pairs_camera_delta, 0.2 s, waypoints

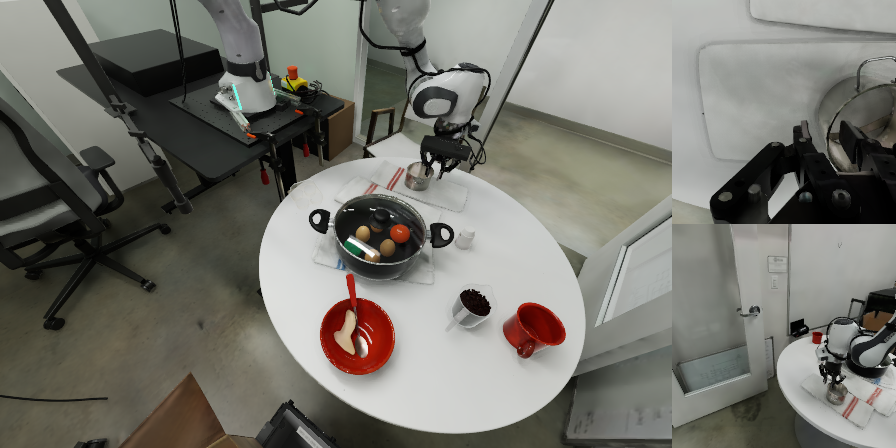R 340 -171 911, -1 66 75, -88 -36 31, 30. Camera 631, 1 -66 -75

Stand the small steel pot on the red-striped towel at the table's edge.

position x=-2 y=-17 z=-17 rotation rx=+0.2 ry=-0.3 rz=-0.1 grip=-1
